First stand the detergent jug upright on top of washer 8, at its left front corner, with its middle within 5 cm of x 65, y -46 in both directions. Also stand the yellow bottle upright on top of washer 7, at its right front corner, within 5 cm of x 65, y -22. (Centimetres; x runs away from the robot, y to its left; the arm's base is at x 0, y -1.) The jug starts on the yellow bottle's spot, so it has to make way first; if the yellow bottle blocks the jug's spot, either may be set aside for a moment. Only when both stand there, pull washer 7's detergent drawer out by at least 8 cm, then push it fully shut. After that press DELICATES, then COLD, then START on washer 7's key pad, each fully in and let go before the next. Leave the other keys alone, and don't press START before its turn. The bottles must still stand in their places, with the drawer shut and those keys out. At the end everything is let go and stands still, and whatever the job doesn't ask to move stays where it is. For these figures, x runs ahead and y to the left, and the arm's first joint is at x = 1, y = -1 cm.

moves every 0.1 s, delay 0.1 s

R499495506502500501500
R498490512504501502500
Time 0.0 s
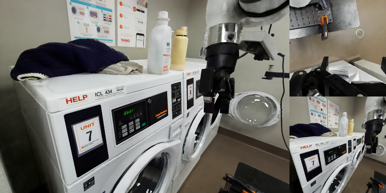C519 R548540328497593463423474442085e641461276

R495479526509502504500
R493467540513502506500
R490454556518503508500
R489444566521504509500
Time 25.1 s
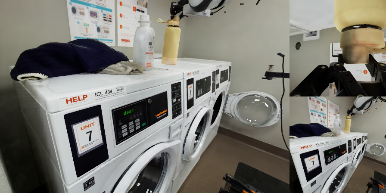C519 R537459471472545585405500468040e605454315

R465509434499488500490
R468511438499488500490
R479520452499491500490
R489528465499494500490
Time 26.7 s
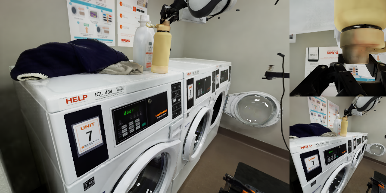C519 R522469449458545579412501453040e610452303

R503504496
R501504498
R500504501
R499504502
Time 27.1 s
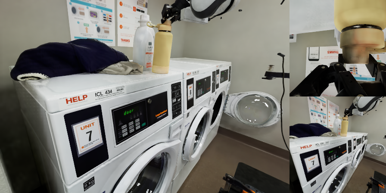C519 R523469447458544579411500454040e612452301

R499504502
R499504502
R499504502
R499504502
R499504502
R499504502
R499504502
R499504502499500500537
R499504502499500500537
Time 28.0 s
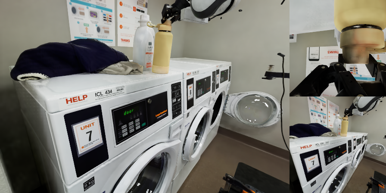C519 R523469447459544579411500454040e612452301

R499503502499500500537
R499503502499500499529
R499501501499500499519
R499499501500500500510
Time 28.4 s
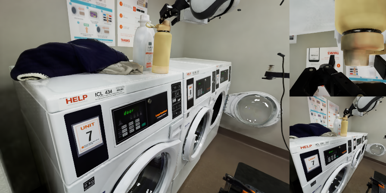C519 R523470447459545579411500454071e611452301

hold
R500498500
R500498500
R500498500
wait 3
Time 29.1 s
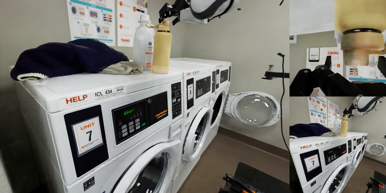C519 R523470447459545579411500454076e611452301

R500493500
R500486499
R497473501498499499509
R493462503497498498509
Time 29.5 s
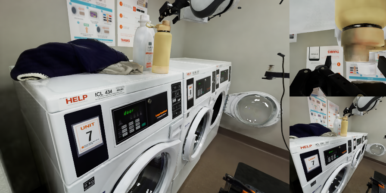C519 R523468448459545579411500454077e611452302

R477460513495495496507
R462462524493493494500
R451470533491492493500
R446476540491491493500
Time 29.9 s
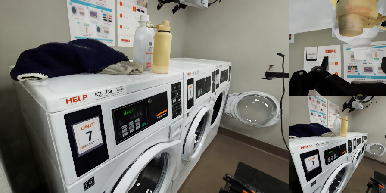C519 R519456448458550575413499452085e609453306

R452483539494492494500
R461487534496494495500
R474491525498496497500
R485492516499497498500
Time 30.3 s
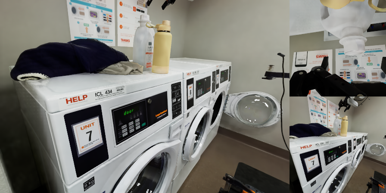C519 R507452457456558569415499447085e598456319

R493493509500497499500
R497495504
R500496502
R500498501
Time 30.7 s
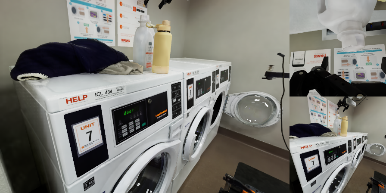C519 R504451459455558568416499446085e594458323

hold
hold
hold
hold
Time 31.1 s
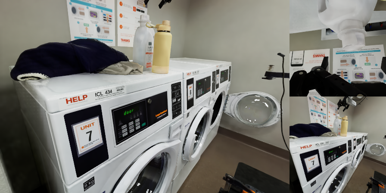C519 R504450459455559567417500444085e594458324

hold
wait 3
R497504504
R493509507
R485517516
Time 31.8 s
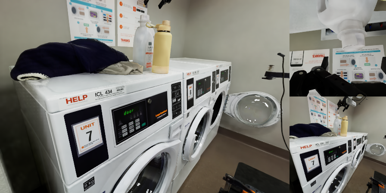C519 R504451460455559567417500444085e594459324

R479524523
R476525527
R477522529
R480516527
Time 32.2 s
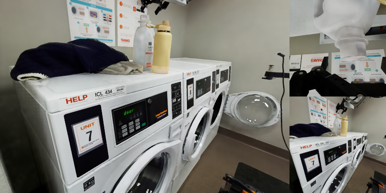C519 R499459464455561566417500444085e590461328

R484511524
R490503518
R495498512
R498495508
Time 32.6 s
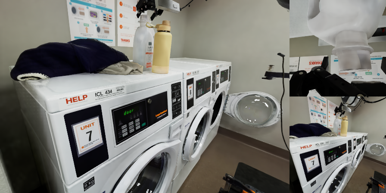C519 R494464469455561566417500444085e586465333

R500494505
R500495505
R500496504
R500498504
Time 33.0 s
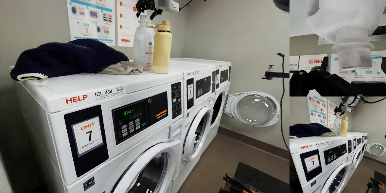C519 R494463470455560566417500444085e586465334

R500499504
R501500503
R500500501
hold
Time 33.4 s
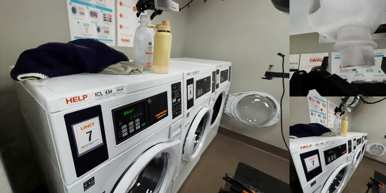C519 R494463471455559567417500444085e585466334

hold
hold
hold
hold
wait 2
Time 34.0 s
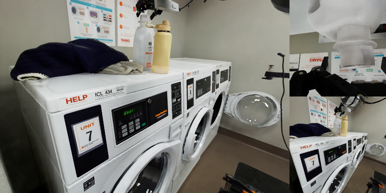C519 R494462471455559567417500444085e585466335

hold
hold
R501500500500501500460
R501500500500501500460
R501500500500501500460
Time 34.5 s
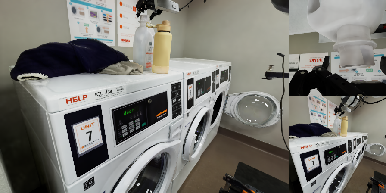C519 R494462471455559567417500444077e585466335

R501500500500500499460
R501500500500500499460
R501501500500500499460
R501501500500500499460
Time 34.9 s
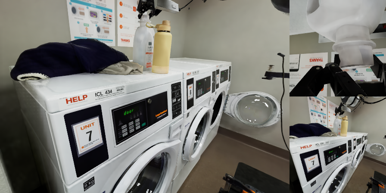C519 R494462471454559567417499444052e585466335

R501501500500500499460
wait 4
R501493500
R501486500
R501478500
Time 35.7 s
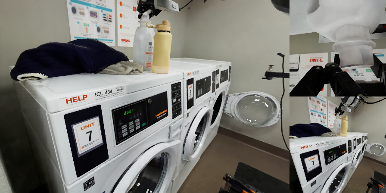C519 R494462471455559567417500444052e585466335

R500471501
R499471502
R498475503503500502490
R497481503503500502490
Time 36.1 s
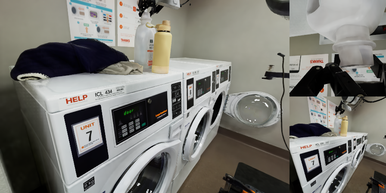C519 R495459470456561566417500444052e585467336

R497485503503500502490
R497486502
R498485501
R499486501
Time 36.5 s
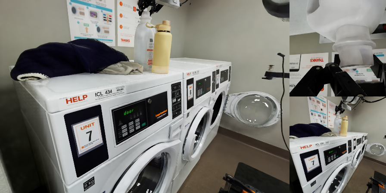C519 R494458471456561566417500444052e584468337

R499490500
R499495501
hold
hold
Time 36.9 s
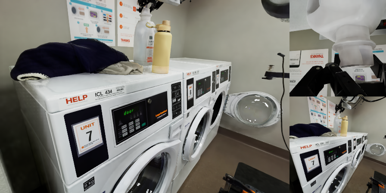C519 R494455471455559567417500444052e584468337

hold
hold
hold
hold
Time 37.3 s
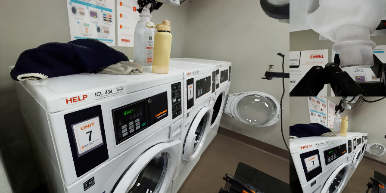C519 R494455471455559567417500444052e584468337

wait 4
R504500503
R509500506500501500490
R520499514499503500490
R528498521499504500490
R539498530499506500490
R546499535499507500490
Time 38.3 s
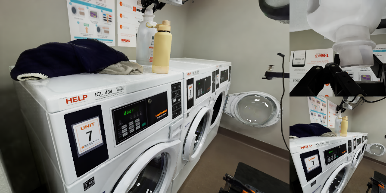C519 R500454476458558569415500448052e584468339

R552500537499507500490
R554500536499507500490
R557500531499507499490
R559500525499507499490
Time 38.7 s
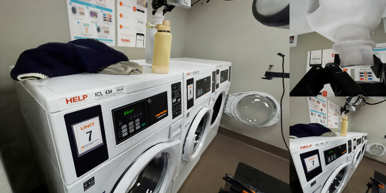C519 R516454487464558573410499456052e587470343

R561500516498507498490
R563501509498507499490
R564502501498507499490
R565504493498507499490
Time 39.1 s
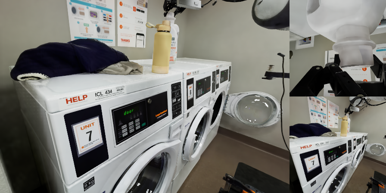C519 R535453495472557577406500466052e591470344

R557511488498505500490
R548519485497504500490
R531527484497502500490
R516532485
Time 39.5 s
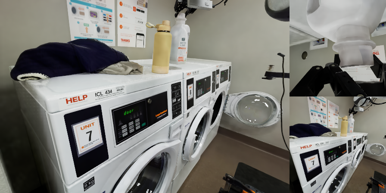C519 R551453496478557579404500473052e595466341

R506530485
R502527486498498499490
R501522486498498499490
R501519485
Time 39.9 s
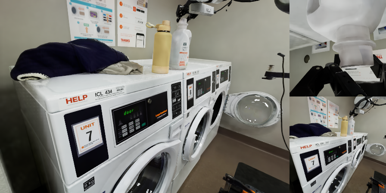C519 R554460496478558579403499474052e597464337

R502514485
R502510486
R502507486
R502506487
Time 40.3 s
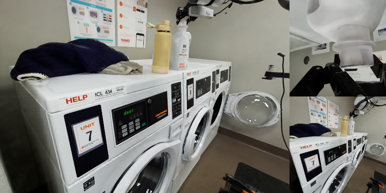C519 R554463496478558579403499474052e597463336

R501506487
R501506488
R501507489499498498490
R501508491
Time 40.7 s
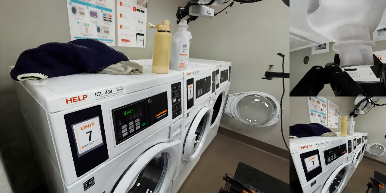C519 R554462494478558578404499474052e598462335

R501509495
R500507499
R500506501
R500506502
